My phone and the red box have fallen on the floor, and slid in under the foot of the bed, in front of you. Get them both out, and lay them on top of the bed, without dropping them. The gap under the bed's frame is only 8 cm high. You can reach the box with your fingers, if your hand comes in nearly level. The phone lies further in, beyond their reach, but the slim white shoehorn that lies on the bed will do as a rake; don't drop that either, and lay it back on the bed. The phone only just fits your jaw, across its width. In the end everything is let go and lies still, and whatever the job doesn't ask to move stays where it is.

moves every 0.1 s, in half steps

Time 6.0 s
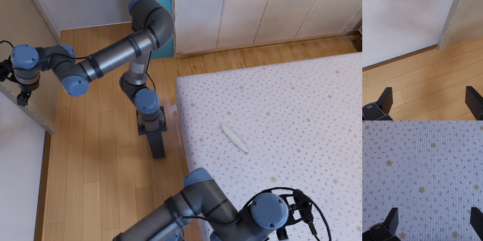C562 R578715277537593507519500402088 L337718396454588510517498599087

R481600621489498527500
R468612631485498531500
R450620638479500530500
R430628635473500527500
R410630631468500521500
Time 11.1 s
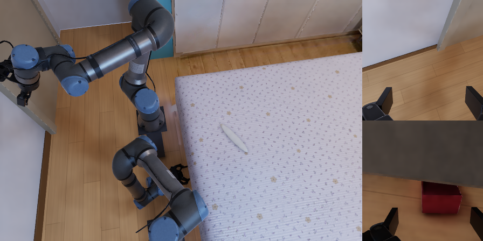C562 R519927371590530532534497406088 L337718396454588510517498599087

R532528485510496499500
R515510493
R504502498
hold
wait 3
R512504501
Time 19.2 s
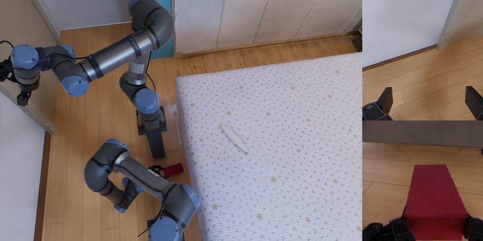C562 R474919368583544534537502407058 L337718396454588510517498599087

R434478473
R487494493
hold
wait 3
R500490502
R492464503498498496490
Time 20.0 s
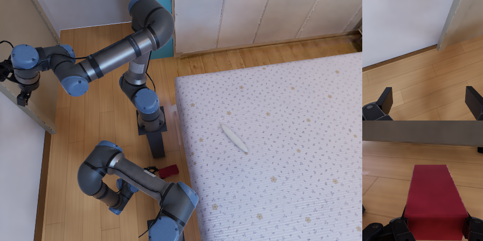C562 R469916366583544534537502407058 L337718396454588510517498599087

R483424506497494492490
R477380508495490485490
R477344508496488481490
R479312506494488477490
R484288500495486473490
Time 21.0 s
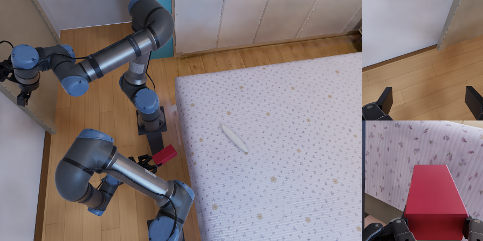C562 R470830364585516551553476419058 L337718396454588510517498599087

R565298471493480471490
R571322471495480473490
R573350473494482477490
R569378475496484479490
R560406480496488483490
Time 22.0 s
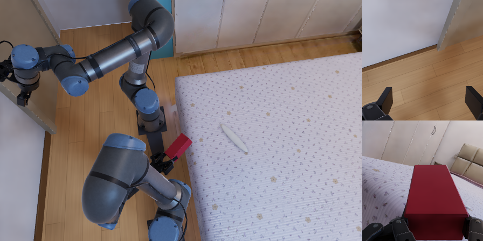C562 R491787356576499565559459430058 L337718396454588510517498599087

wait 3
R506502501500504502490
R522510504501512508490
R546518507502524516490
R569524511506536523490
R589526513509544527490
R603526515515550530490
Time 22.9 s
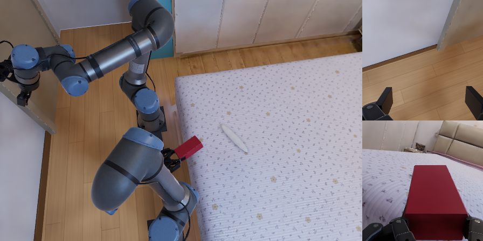C562 R505791358589510545545470416058 L337718396454588510517498599087

R615520512519554532490
R624514511523556531490
R628508505523552527490
R624502503524548521490
R611496497522540516490
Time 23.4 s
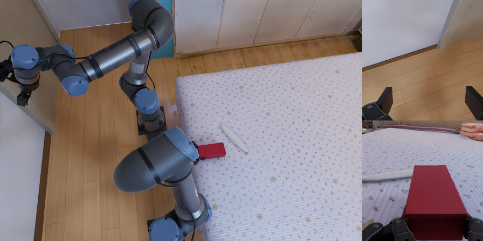C562 R533794359596525509511493401058 L337718396454588510517498599087

R589494497519532512490
R559496496511520507490
R526498499506510505490
R506498501
hold
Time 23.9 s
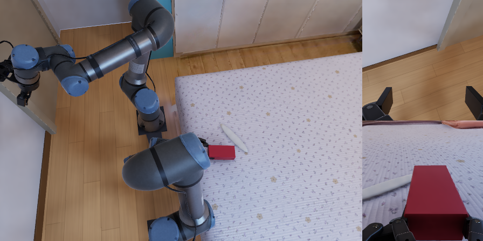C562 R542793359596529499499500400058 L337718396454588510517498599087

hold
hold
R500514500
R500542500
R500554500
R500536498
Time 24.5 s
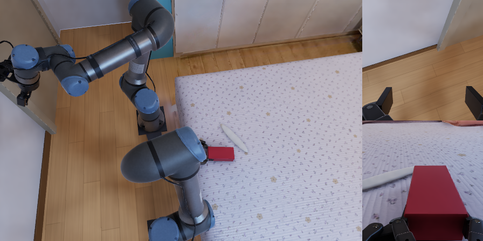C562 R542799359596529499499500400058 L337718396454588510517498599087

R500510500
hold
hold
hold
R500500500500500500530
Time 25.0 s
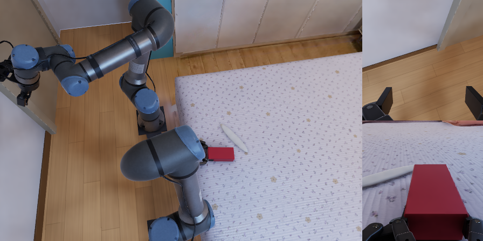C562 R542800359596529499499500400058 L337718396454588510517498599087

R500500500500500500530
R500500500500500500530
R500500500500500500523
R500500500500500500512
hold
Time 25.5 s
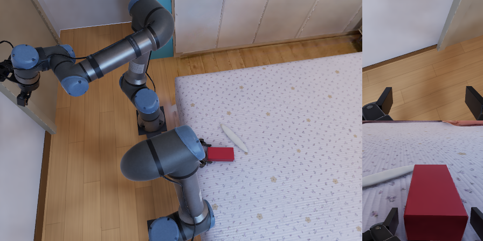C562 R542800359596529499499500400088 L337718396454588510517498599087

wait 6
R492492499
R482484500
R474478501
R474480501
R476480500
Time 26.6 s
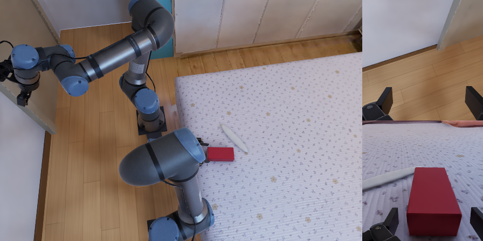C562 R538796359596529499499500400088 L337718396454588510517498599087

R476480500
R474478501
R474478501
R484486500
R494494499
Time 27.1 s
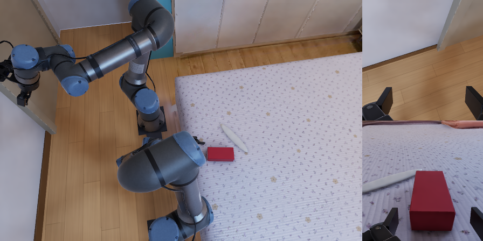C562 R533792359596529499499500400088 L337718396454588510517498599087

hold
hold
R504498504506506503500
R510490515521526514500
R523472533541552528500
R539448550560576538500
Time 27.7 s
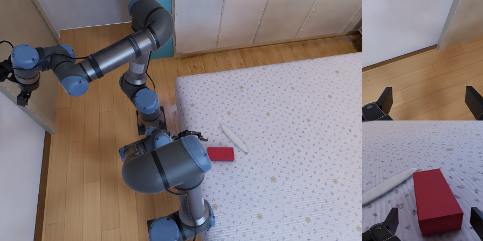C562 R536789363590541485478515404088 L337718396454588510517498599087

R556420564572586542500
R573396568576588542500
R582380563573582536500
R579386548561566528500
R555418530541544516500
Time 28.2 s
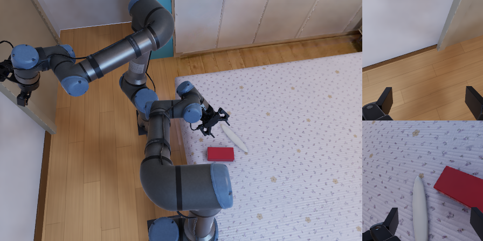C562 R552766376558576471422541453088 L337718396454588510517498599087

R527460511519518508500
R506490503504504502500
hold
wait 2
R502502504498500500500
R502508516490500499500
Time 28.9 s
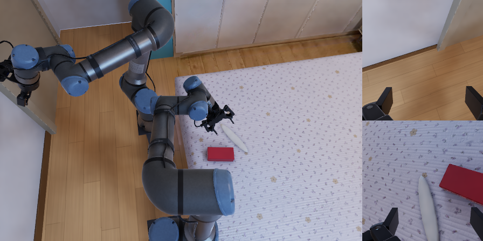C562 R554763377555579472419542459088 L337718396454588510517498599087

R502514534480500498500
R505524551470500499500
R506534563464500498500
R509546571458500498500
R509556571454500497500
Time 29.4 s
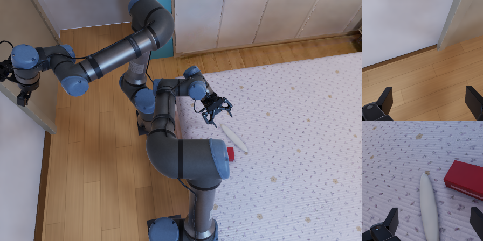C562 R555769388556570455419532450088 L337718396454588510517498599087

R509566569450500499500
R510572563450500499500
R510576555450498499500
R510576543454498499500
R509572533458498500500
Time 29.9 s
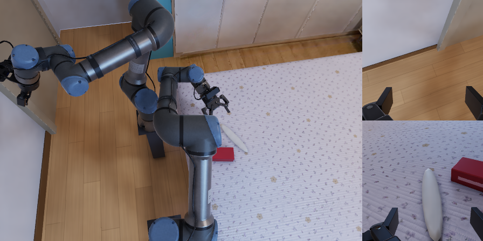C562 R557786402557544431420509441088 L337718396454588510517498599087

R508564523464500498500
R505550515472498499500
R503532508484500500500
R502514504492500501500
R500506502
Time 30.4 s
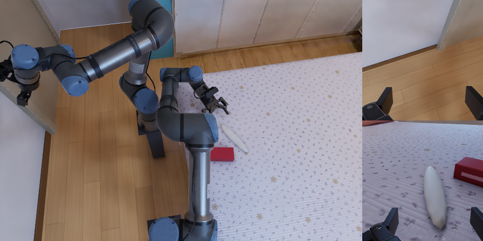C562 R558794405557532424420500440088 L337718396454588510517498599087

hold
hold
hold
R503508490498498498491
R506512484498498498491
R508512481496498496491
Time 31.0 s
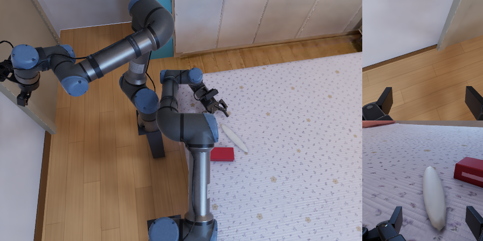C562 R559796403558531424421499439079 L337718396454588510517498599087

R508506485
R510506485496500498500
R507506489
R505504490498500498500
R505508490
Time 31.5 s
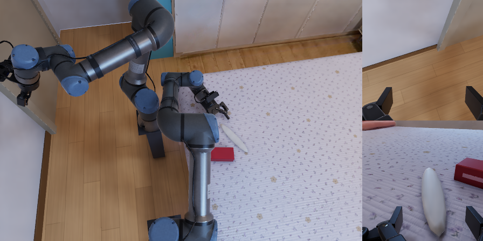C562 R560798400558528424421500439079 L337718396454588510517498599087

R505506490498498498500
R505504492
R503504492
R503502494500500498500
R503502494
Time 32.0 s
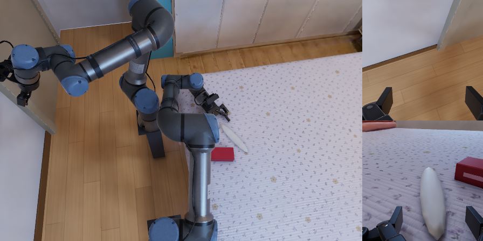C562 R561799398559527424421500439079 L337718396454588510517498599087

R505500494
R505504492498500500500
R505502494
R502500496
R502502496498498498500
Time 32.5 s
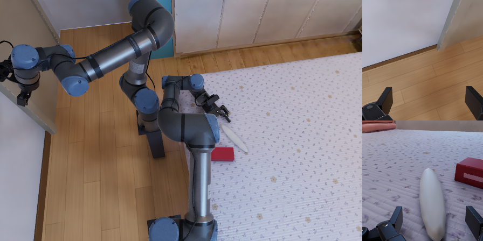C562 R562800397559526424421500439079 L337718396454588510517498599087

R502502496
R502504498
R500506498
R500506500
R500506500
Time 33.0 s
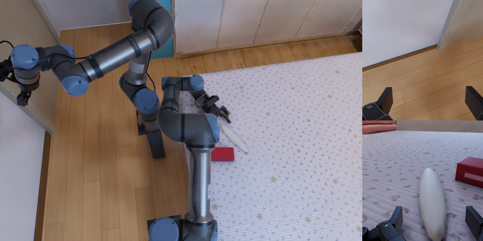C562 R562801397560525424421500438079 L337718396454588510517498599087

R500506500
R500506500
R500506498
R500504498
R500502500500500500460
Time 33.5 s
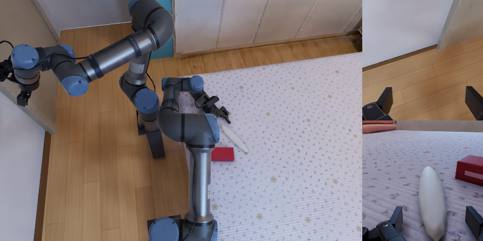C562 R562802396560525424421500438078 L337718396454588510517498599087

R500500502500500500460
R500500502500500500460
R500500500500500500460
R500500500500500500460
R500500500500500500464
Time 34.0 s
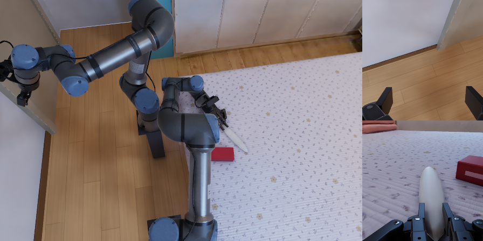C562 R562802396560525424421500438024 L337718396454588510517498599087

R500502500500500500477
R500502500500500500477
R500500500500500500477
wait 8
R500488500
R500476500
R500466500
R500462500
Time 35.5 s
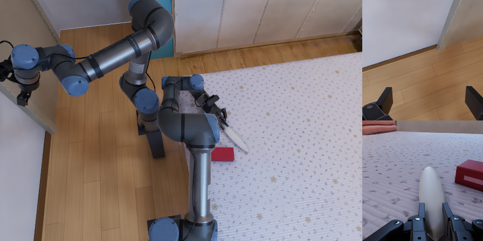C562 R562798396560525424421500438024 L337718396454588510517498599087

R500462502
R500460502
R500466502
R500476500
R500488502
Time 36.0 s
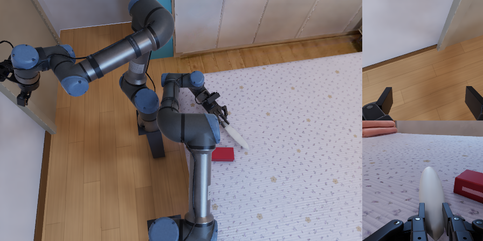C562 R562793396560525424421500438024 L337718396454588510517498599087

R500494502
R500494502
R500496500
R500496500
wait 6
R493486489502504500490
R474454463508512501490
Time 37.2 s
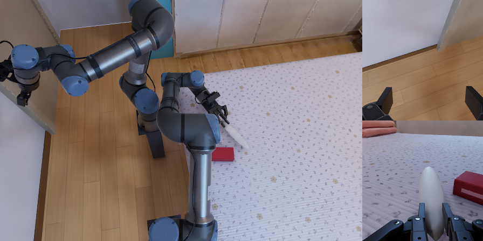C562 R562791396560525424421500438024 L337718396454588510517498599087

R451416431516520504490
R435398407522526504490
R437406407521526506490
R453438431516518504490
R477472467508508503490
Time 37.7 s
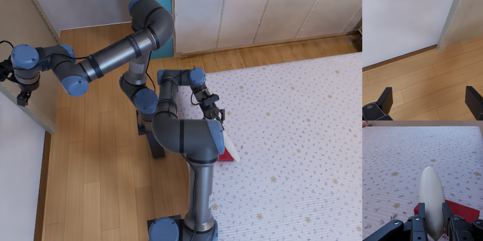C562 R549772378545538419412505454024 L337718396454588510517498599087

R495494491
hold
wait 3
R482494498500498500490
R433476491502490502490
R368450474506480505490
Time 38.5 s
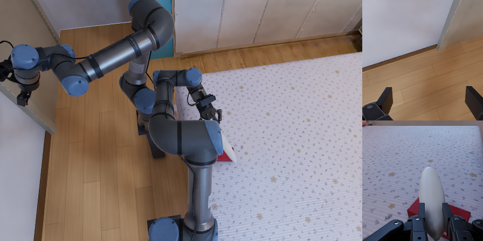C562 R542769376547539421413504451024 L337718396454588510517498599087

R316432447509472507490
R298428415509466507490
R305436385509462509490
R335452368509462511490
R373470368507466511490
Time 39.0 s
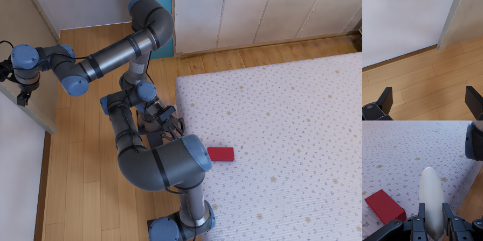C562 R501755354563548439429503429024 L337718396454588510517498599087

R413484386505474509490
R451494427504482504490
R481498466502492502490
R497500492
hold
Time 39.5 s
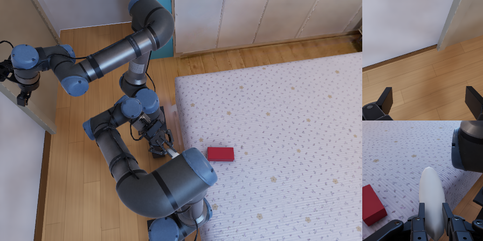C562 R492754342567551447437502422024 L337718396454588510517498599087

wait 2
R494508503
R478530514500498500490
R457566528498494500490
R434604537498492500490
R415642540498490500490
R402674536498488500490
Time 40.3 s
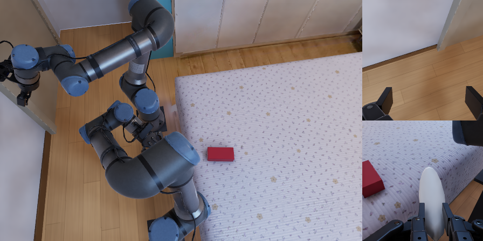C562 R479775349570551450441502419024 L337718396454588510517498599087

R397702526496484500490
R396726509496482500490
R405744488496482500490
R417756465496482498490
R437760445496480498490
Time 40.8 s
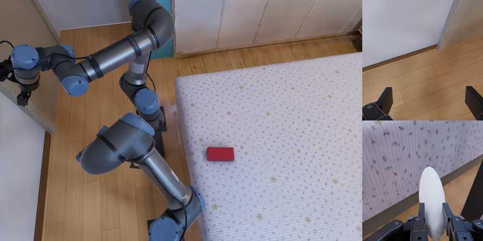C562 R457828348576550459453500412024 L337718396454588510517498599087

R459758425496480498490
R487748412496480498490
R512732403496482498490
R534710401496482498490
R552684405496484498490
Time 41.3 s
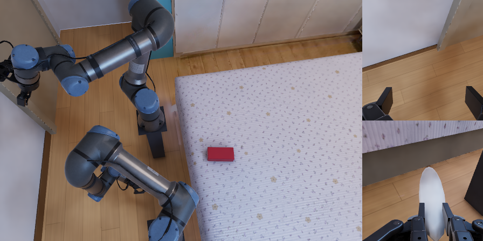C562 R457881328582548470467498406024 L337718396454588510517498599087

R563658412498486498490
R568628425498488498490
R565600438498490498490
R553570455498492498490
R535542471
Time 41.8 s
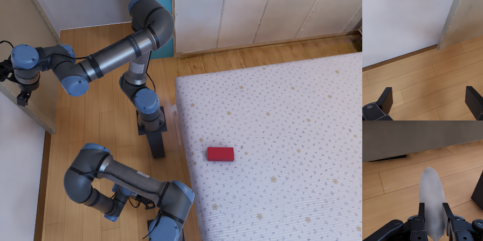C562 R470906313585546476475497403024 L337718396454588510517498599087

R517518488
R506504497
hold
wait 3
R520512502500498496490
R570540507501496490490
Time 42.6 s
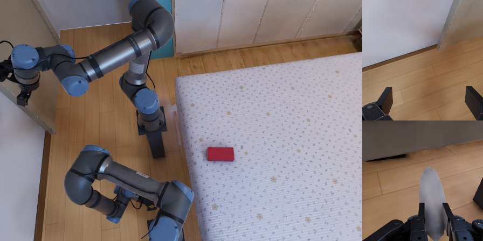C562 R474909312586545477476497403024 L337718396454588510517498599087

R634574508500494480490
R687594501499492472490
R706594487497490470490
R689576477497490474490
R631550477498492484490
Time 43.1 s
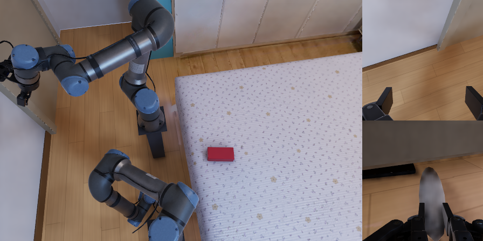C562 R513927311595527483482500402024 L337718396454588510517498599087

R560522486499496494490
R515506495
hold
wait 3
R510504499
R522506498
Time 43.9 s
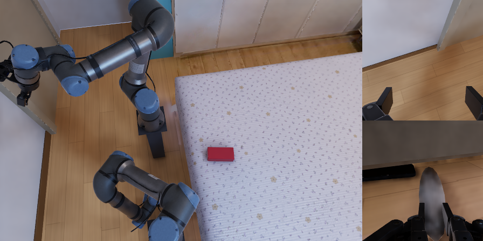C562 R519929310595525484483500401024 L337718396454588510517498599087

R533508495
R535508496
R531506493498498500490
R531506493
R531506493
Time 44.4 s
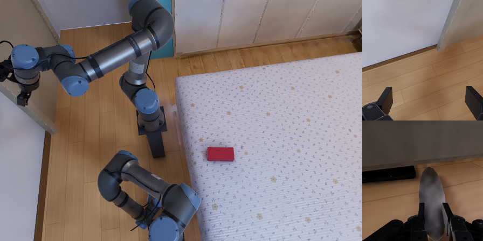C562 R525930309595525484484499401024 L337718396454588510517498599087

R535506494498500502490
R535506494
R533504495
R533504493
R533504493
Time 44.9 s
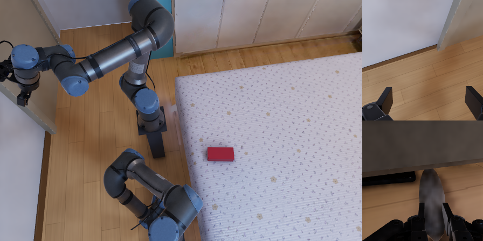C562 R532932308595526484484499401024 L337718396454588510517498599087

R535504494
R529502495498500502490
R529502493
R531502491
R535502492
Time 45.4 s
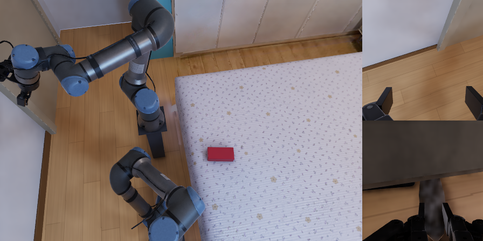C562 R539933307595527484484498401024 L337718396454588510517498599087

R525500495
R525500495
R529502495
R535502492
R525502495
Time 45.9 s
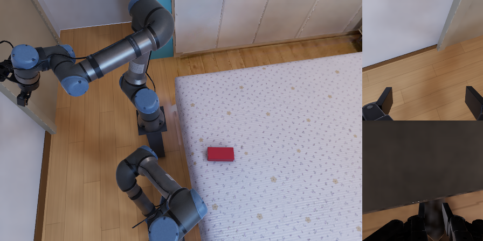C562 R545933306595527484484498401024 L337718396454588510517498599087

R522502504498496502490
R523502512498492502490
R523500512498492502490
R510500517500490500490
R500498524500490500490
